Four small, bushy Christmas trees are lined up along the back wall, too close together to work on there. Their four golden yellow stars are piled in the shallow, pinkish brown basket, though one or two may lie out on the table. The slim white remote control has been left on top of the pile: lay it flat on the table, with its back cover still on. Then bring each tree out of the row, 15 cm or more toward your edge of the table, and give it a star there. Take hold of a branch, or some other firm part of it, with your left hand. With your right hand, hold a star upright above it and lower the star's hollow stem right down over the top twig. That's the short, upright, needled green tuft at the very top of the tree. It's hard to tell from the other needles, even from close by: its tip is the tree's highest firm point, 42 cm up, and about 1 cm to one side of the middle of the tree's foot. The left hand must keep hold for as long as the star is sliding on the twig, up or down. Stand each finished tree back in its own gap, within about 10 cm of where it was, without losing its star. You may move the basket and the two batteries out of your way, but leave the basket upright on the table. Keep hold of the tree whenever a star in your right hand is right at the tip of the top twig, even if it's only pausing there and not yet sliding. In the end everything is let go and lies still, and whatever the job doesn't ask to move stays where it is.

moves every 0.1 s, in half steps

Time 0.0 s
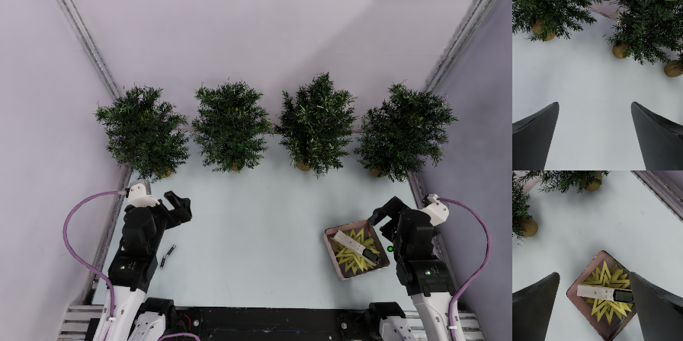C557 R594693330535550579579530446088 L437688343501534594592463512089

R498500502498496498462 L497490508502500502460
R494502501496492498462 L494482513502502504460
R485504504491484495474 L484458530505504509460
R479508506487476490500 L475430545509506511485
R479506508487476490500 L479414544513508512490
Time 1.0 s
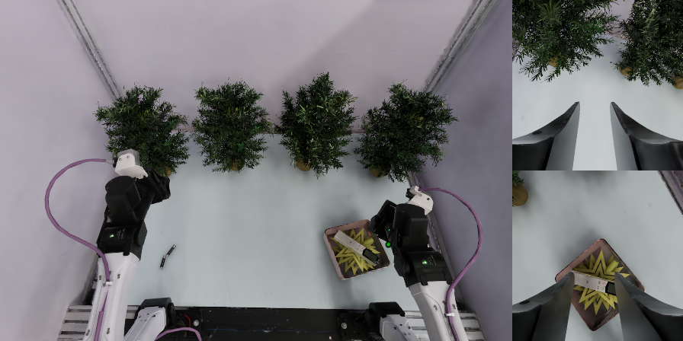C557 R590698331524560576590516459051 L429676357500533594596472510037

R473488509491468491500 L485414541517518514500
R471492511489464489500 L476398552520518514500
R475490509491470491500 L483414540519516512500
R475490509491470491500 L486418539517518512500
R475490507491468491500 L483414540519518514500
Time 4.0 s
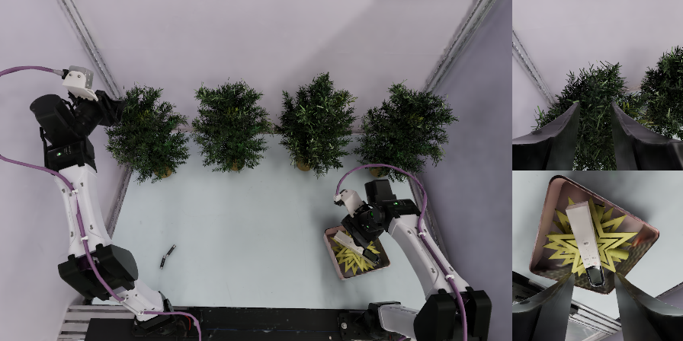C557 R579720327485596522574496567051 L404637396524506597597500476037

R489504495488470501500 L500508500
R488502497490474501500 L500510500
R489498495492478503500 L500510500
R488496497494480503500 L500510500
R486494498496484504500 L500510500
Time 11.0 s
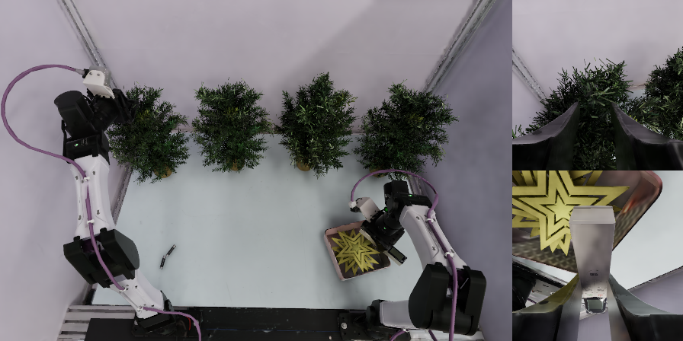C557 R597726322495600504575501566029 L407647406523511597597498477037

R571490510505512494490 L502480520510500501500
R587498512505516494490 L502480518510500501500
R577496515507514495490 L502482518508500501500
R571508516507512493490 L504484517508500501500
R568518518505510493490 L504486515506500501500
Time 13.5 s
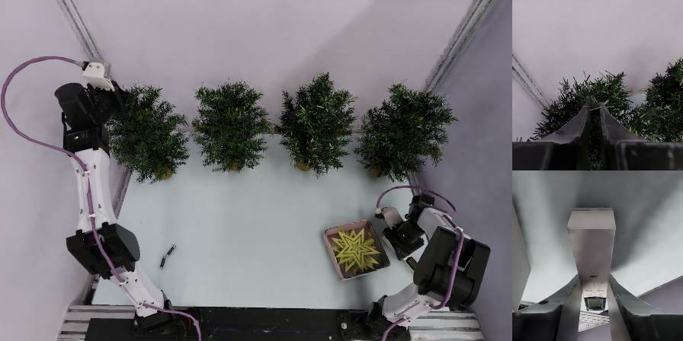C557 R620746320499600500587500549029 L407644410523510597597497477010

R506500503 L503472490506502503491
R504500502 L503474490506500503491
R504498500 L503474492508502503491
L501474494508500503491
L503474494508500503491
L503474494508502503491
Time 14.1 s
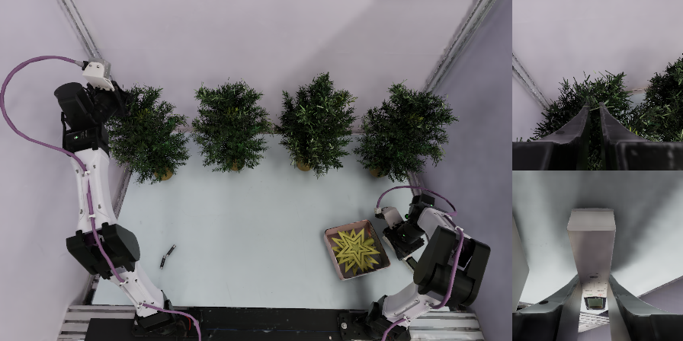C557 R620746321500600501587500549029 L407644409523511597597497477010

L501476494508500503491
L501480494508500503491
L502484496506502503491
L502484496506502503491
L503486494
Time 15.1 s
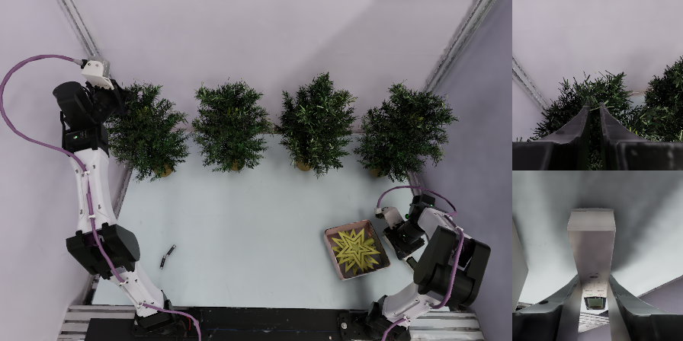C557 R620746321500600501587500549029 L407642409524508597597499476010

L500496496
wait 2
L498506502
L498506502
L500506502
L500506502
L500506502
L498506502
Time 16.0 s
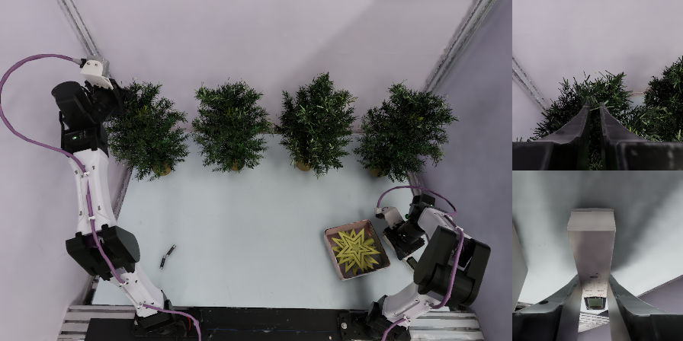C557 R620746321500600501587500549029 L408641409524507597597499476010

L500506502
L500506502
L500506502
L498506502
R498500504500500500523 L498496500
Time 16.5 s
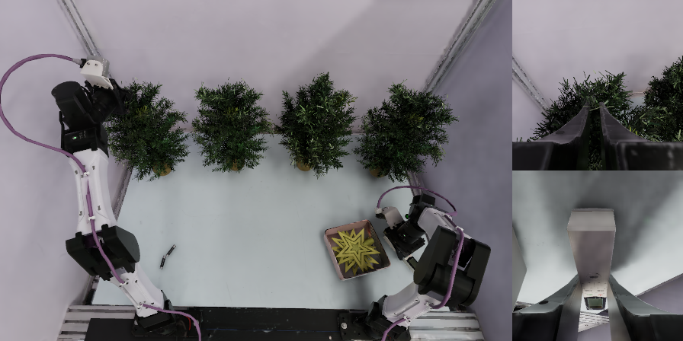C557 R621746321501600500587499549030 L408641409524507597597499476010

R498500504500500500523 L500486500
R498496504502500500520 L503468492
R495490506 L504454486500498500491
R495470506 L507460475
R495448507 L508482467
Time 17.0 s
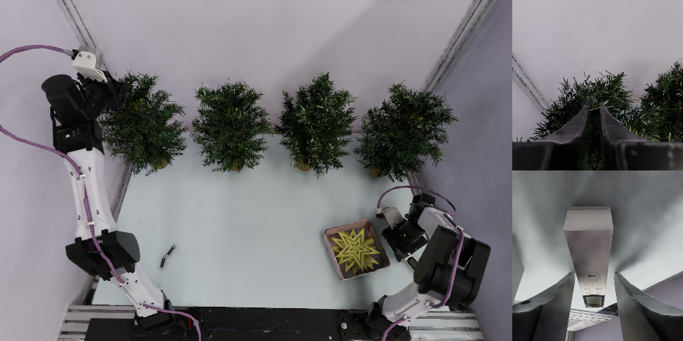C557 R621745321502600500587499549050 L409631406524503597597502476010

R487428507504492504500 L514508447490494497491
R479414506503486506500 L521510426490492497491
R468426502503476508500 L527506406494490497491
R460442501501468510500 L531494405500490500491
R452462499499466512500 L527496423502490500491
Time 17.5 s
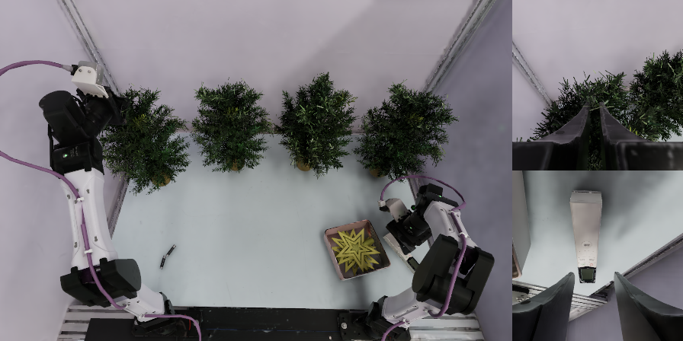C557 R621734323503600502583497556050 L413631389521507598598500479010

R449470504500462514500 L526502434500490500491
R449472510504460515500 L525510440498490498491
R450470512506460515500 L522518446496488498491
R448470514508458517479 L527520441496488498491
R446472516508456517479 L532516435496488498491
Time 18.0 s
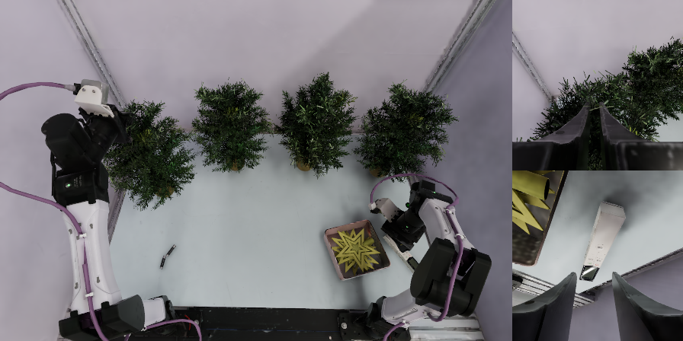C557 R616731325499600501569500572038 L420629374517504598598502482010

R446474514508458517485 L529520439494488497491
R444476514506456517500 L533522439493488495491
R444478512506456517500 L537530444491488495491
R447480510506458517500 L535538454487488494491
R445480508506458517500 L541540458485488494491
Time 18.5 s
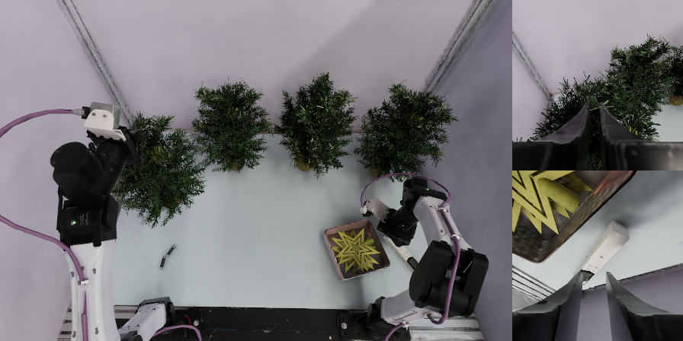C557 R610729327494600501550503587030 L431626358516500599599504484010

R445480508504456517500 L543540463485488494491
R447482508504458517500 L542542469484488496491
R445482506504456517500 L545544473484488496491
R445486502504456519500 L551544480484488496491
R446486500502458518500 L552544488484486498491
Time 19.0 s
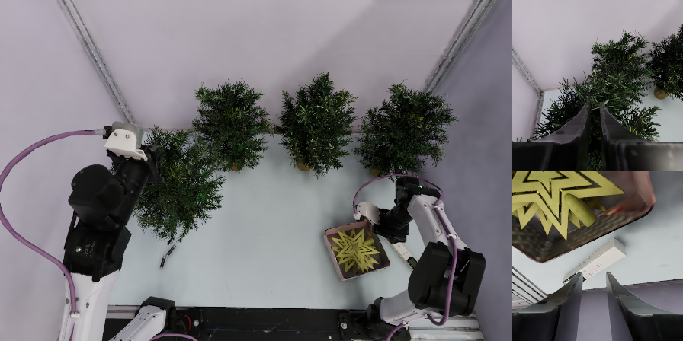C557 R605728329490599499528504596030 L445626347519501598598503481010

R446484498502458518500 L555544494484486498491
R444484498502458516500 L558544501484486500491
R444484498500458516500 L558544503484484502491
R442482493500456516500 L564542507485486504491
R443480491500454516500 L571544514485486506491
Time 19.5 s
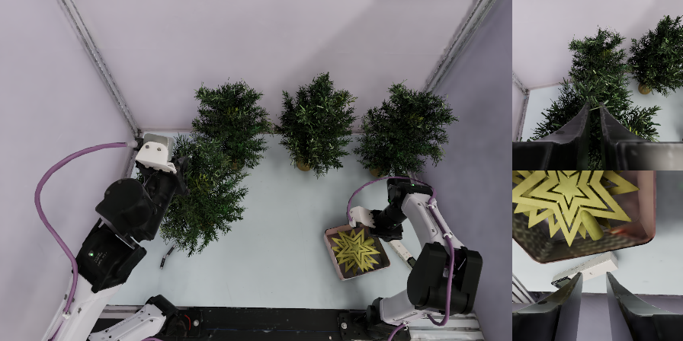C557 R599728330487599495504506600030 L460628341523503597597503477010

R447482490498458516500 L568542522487486507491
R447480486498458516500 L572536524489486507491
R445478486498458518500 L574526523494486503491
R449480484498464516500 L570516520496488502491
R453480485498470516500 L566508518498490500491
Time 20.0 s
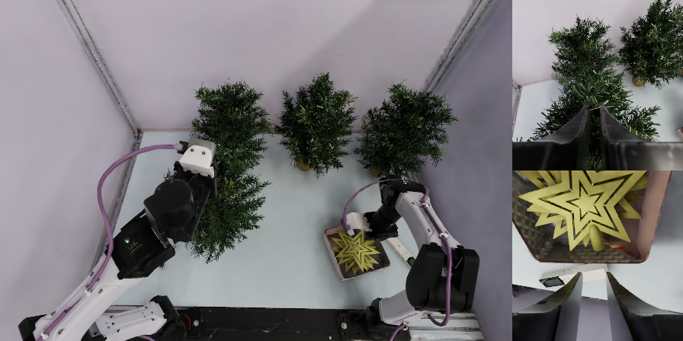C557 R594727330486598490481507598030 L475633341523509597597507476010

R463482486498480514500 L546506517498488498491
R469482486501488512500 L534508516500488498491
R471484487501492512500 L520524514500488498491
R473486487501496512500 L514538516498490500491
R473486487499496512500 L514552516496492502491
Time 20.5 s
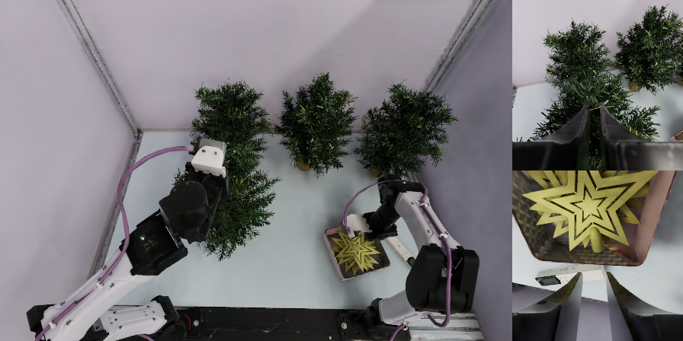C557 R593726330485598489476507597030 L479634342521506598598504478010

R474486485499496512500 L511558513493494505491
R475488487499496510500 L509552511496494504491
R483492492499498508500 L505542509496494502491
R491496495 L505538509498494502491
L507538509498494502491
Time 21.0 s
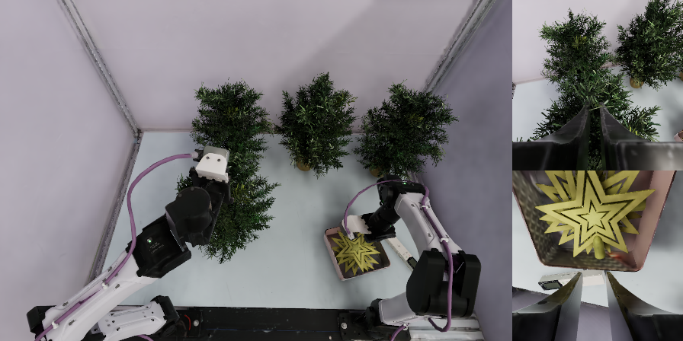C557 R590724328480597488474506596030 L479639342521506598598505479010

L507540511496494504491
R504502502 L507536509498494500491
R504502502 L505530507500496496491
R504502502 L505526507
R504502502 L505520507
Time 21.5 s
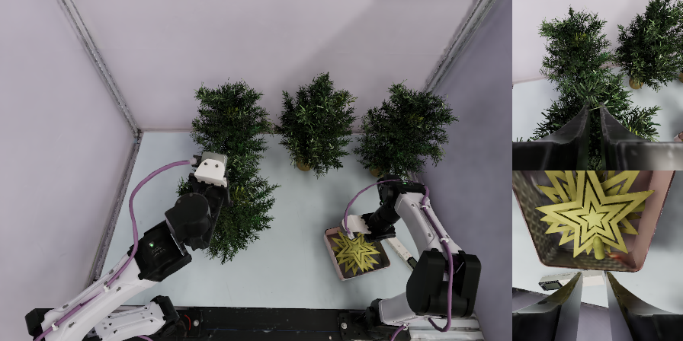C557 R590724328480597488474506596030 L479641341521504598598503479010

R504504502 L509516509
R502504500 L511520509496496502491
R502504500 L511526509494496503491
R502504500 L509526509493496505491
R502504500 L511526509493496505491
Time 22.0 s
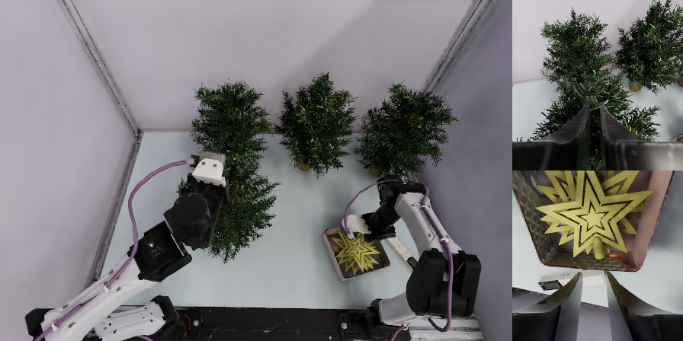C557 R590724328480597489474506596030 L479641342520504598598501480010

R502504500 L509522507495498506491
R502504500 L506514503
R502504500 L500506500
hold
hold
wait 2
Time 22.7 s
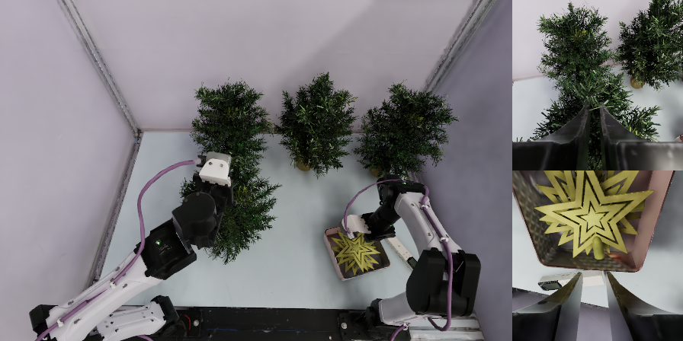C557 R590724329480597488474506596030 L480644343519506598598503481010

hold
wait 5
R504508498502498496500 L500514500495500506527
R504516498503496494500 L502528500493500511527
R508534501509490489500 L500524496493500511523
R509544505514486483500 L501522494493500511500
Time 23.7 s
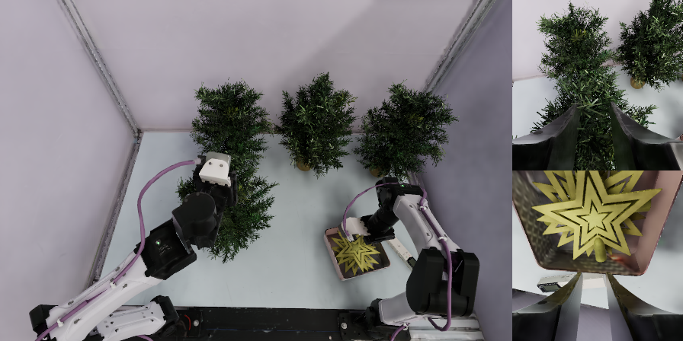C557 R591728327483598488473507596030 L480644343519506598598503481036

R511556509521480478500 L496506481493500509500
R510554517525476477500 L493490471493500509500
R509544525527478479500 L482472466488502503500
R509536531526482481500 L468458466485502494500
R507522531522486486500 L450472482476502483500
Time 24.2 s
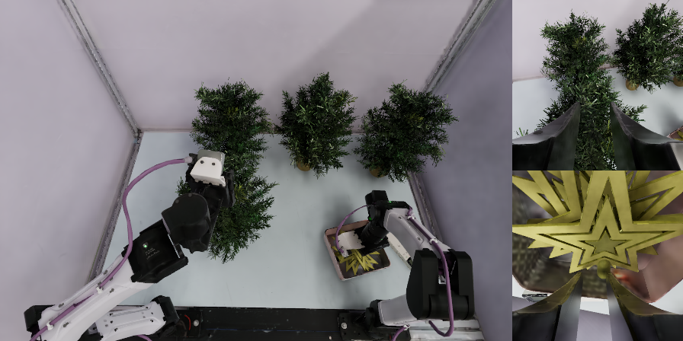C557 R592739327495600494464504593030 L478635338520505598598498480036

R503518523515490492500 L442496493467502476500
R500518516509492495500 L439530505457504473500
R499518510506494497500 L447548504451508470500
R496518504502494498500 L460564493445512468500
R496508502 L470568482444514465500
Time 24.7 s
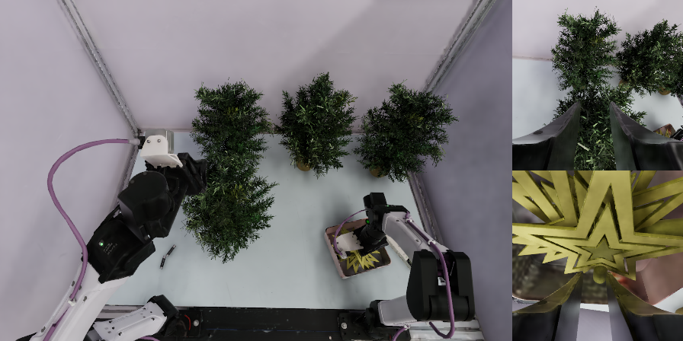C557 R593741329499600499462501593030 L463632341517516597595473487036

R496502504 L477568469442516463500
R496502502 L480566460440516461500
R494502501 L484564450440516461500
R496502502 L488562442438518459500
R496502502 L495560435438518459500
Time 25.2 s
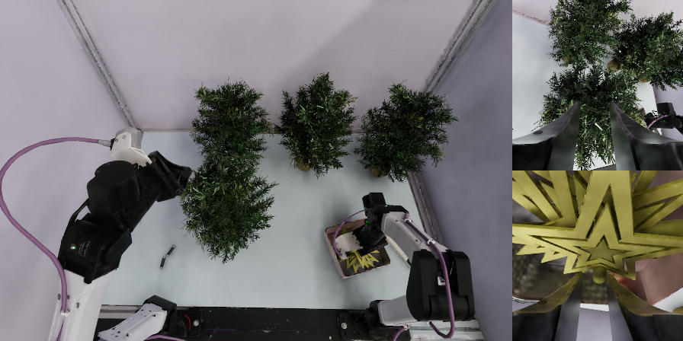C557 R593741329499600499461500592030 L454638338524534591586448496036

R496502500 L498558431438518459500
R498502500500500502470 L506556430438518459500
R498502500500500502470 L507556434440518459500
R498502498500500502481 L516548447449516468500
R498500498500500502483 L517548458450516466500
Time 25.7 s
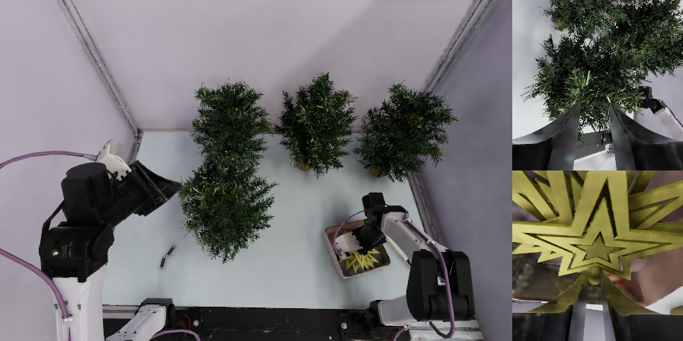C557 R593741330500600500460500592017 L450643330535548580573432509036

R498500496500500502483 L516544464452516466500
R498500498500502502483 L509538471455514469500
L509534477461512471500
L514528480465514474500
L512526481468514476500
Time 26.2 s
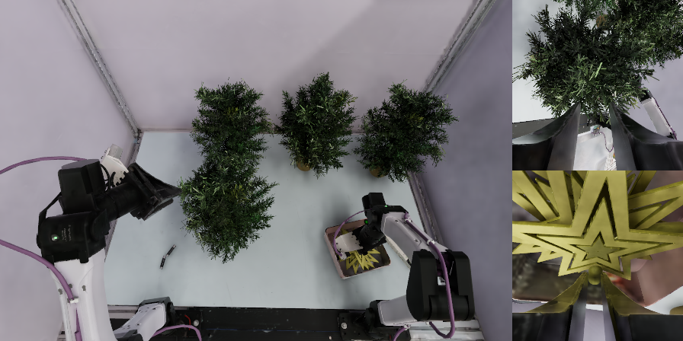C557 R593741330500600500460500592017 L450648329544555570563425519036

L510524485470512478500
L510522487474512481500
L510518487478512483500
L510514485481512486500
L510512485483510488500
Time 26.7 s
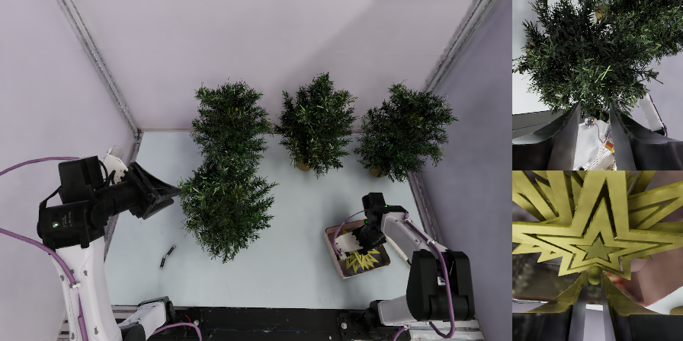C557 R593741330500600500460500592017 L449650330549557565559423523036

L510510485485508490500
L510510483485508490500
L510510483485506490500
L510508485485506490500
L508508487487506492500
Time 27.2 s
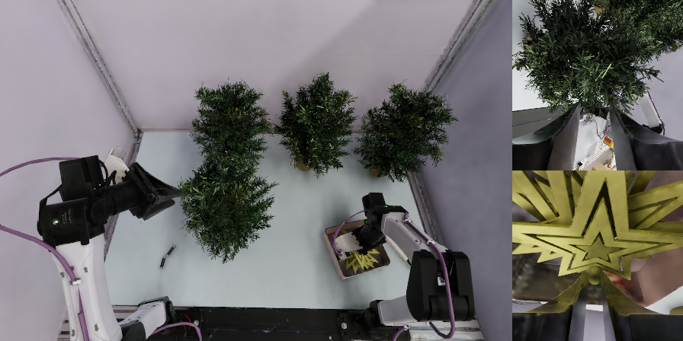C557 R592741330499600500460500592017 L450650329552558563558422524036

L505506489491504495500
L503506490494502497500
L503502492
L502500496
hold
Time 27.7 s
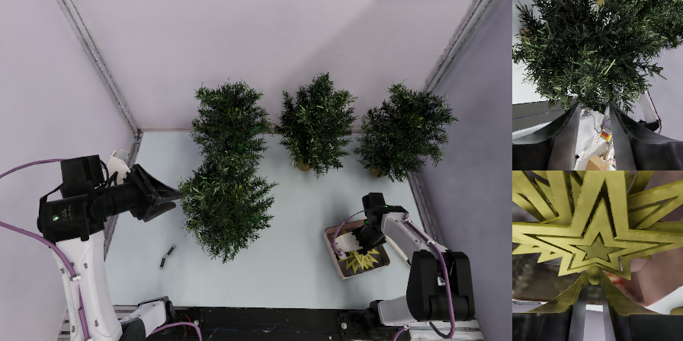C557 R592741330499600500460499592017 L451651328554559559557422526036

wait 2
R500490498 L505506507
R500478498 L511512513
R492450499500502502490 L523528531
R484422500502504504490 L531544546
R487424511506504503490 L521540547
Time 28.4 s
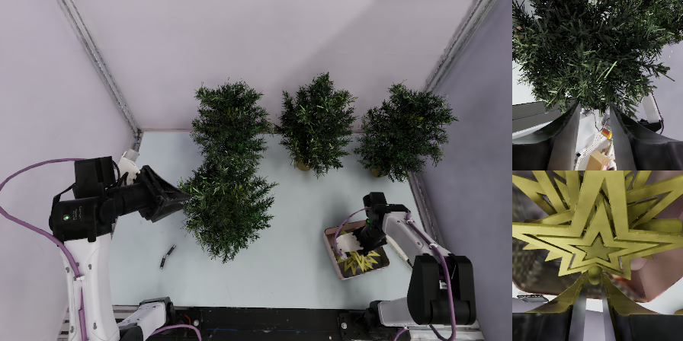C557 R591737327495600497462500592017 L455655329557559557557422525036

R468422516511506507490 L512532552502490502500
R451430508511510513490 L508524551506490503500
R439430507510514517490 L515528548504492502500
R430424512516518522490 L513526542504492502500
R428422512515522524490 L508520537504492502500
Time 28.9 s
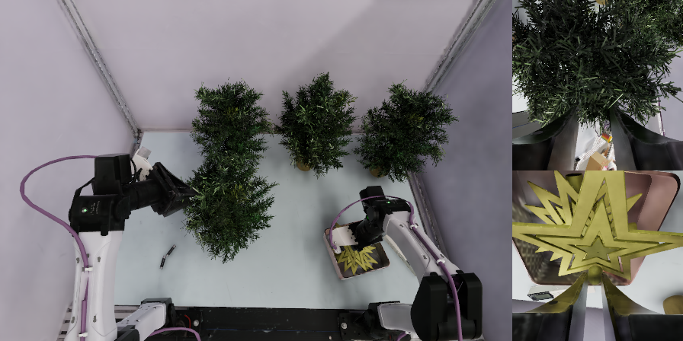C557 R581727327485599502468493595017 L459659334557559557557422525036

R422422511517522526490 L504516533504492502500
R444438514514518520490 L501514528502492502500
R444436514514518522490 L499514522502492502500
R440432513513520524490 L500514520500492502500
R428420516517522528490 L500516518500494504500
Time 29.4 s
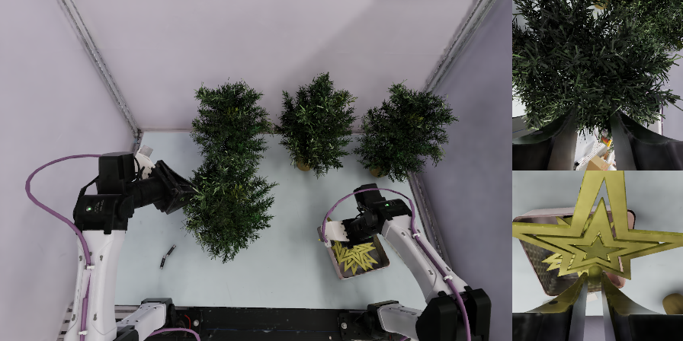C557 R569719326472596508480486597017 L459660336556559559556421525036

R441430519518516522490 L498514518500494504500
R442426517517518524490 L498514516500494504500
R440424517515518526490 L496512516500494502500
R428412516519520530490 L496512516
R443422520517516524490 L498512516
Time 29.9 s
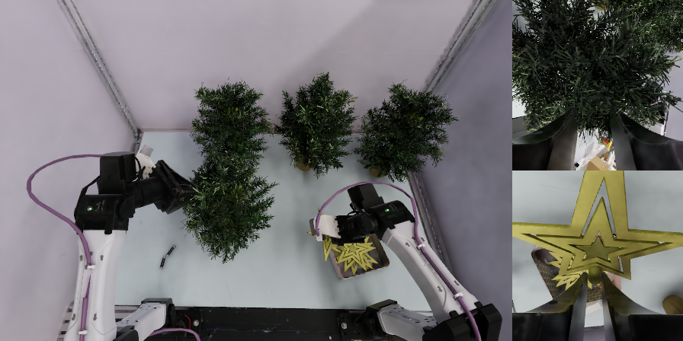C557 R558710324460591514492482598017 L459660337555559559557422525036

R443418520519516526490 L498512514
R441414523519518530490 L499508510
R429402522520520535490 L499504506
R441412525523516529490
R441406527523516531490 L500500500500500500465
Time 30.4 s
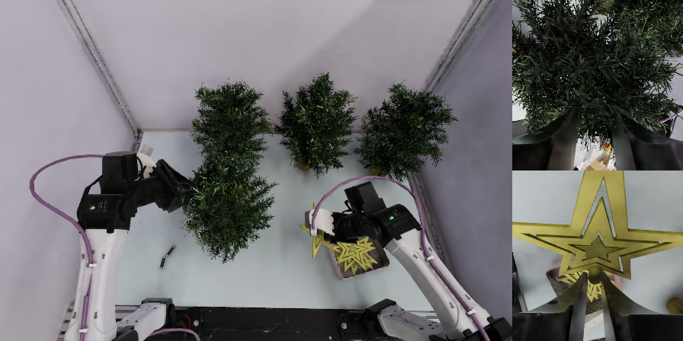C557 R549700322450584519504480598017 L459661338553559560557422526029

R439402527522518533490 L500500500500502500465
R430390528524518537490 L500502498500502500478
R442402530524514533490 L502500498500502500488
R444396528524516535490 L502500498500502500488
R442392528524518537490 L502500498500502500488
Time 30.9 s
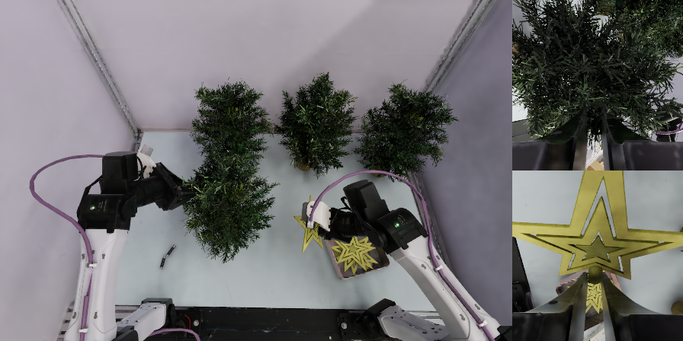C557 R541691321440576526516480597017 L459661338553559561557422526013

R433376527525518541490
R444390528526514535490
R448384528526516537490
R447380526526518539490
R439368523525518543490
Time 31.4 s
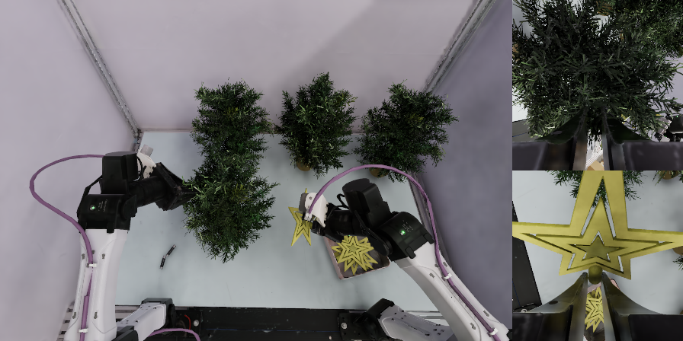C557 R532680320431565531525482595017 L459661338553559561557422526013

R437354525529520548490
R442348528529524548490
R446348528527526547490
R449346526527528549490
R451344527526528551490
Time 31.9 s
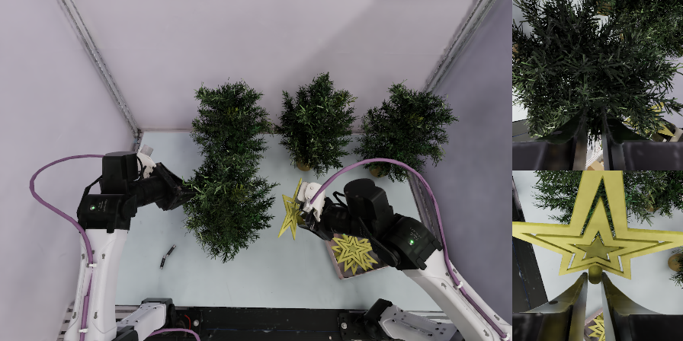C557 R522665319422550538536486592017 L459661338553559561557422526013

R453348527524528551490
R455342527524528555490
R455336527524528557490
R457340527524528555490
R463348528522528553490
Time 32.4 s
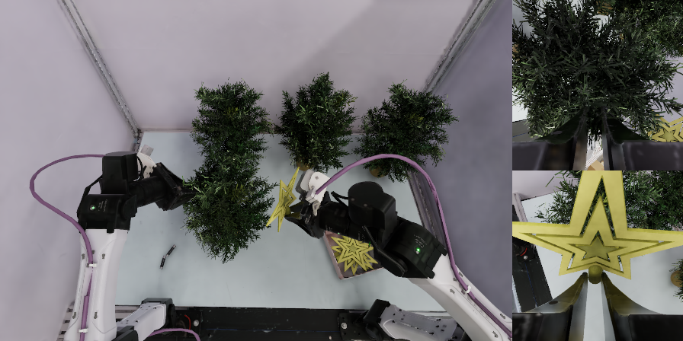C557 R514649317417532545545492589017 L459661338553559560557422526013

R469358527521526549490
R479368528521524545490
R483376526519522542490
R487384525520520538490
R490392521520520537490
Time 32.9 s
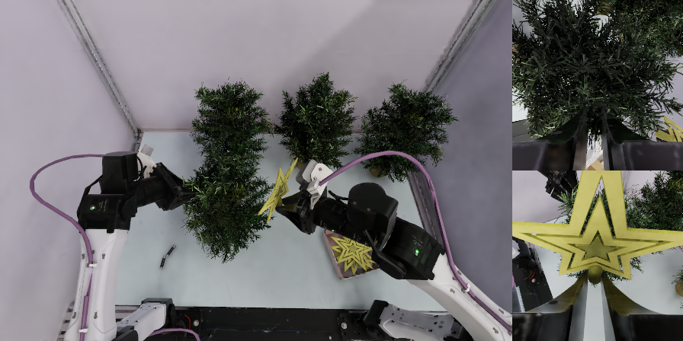C557 R509641318416521551551497586017 L459661338553559560557422526013

R496400520521518531490
R498404520519516530490
R498402520519516530490
R496400520519516530490
R496400518518516532490
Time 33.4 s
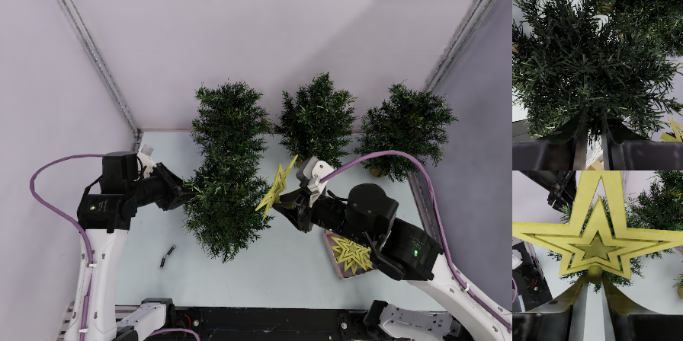C557 R507637318417517553553499585017 L459661338553559560557422526013

R498402516519514530490
R502408516519514528490
R502412516519514526490
R502416516519514524490
R502418516517512524490
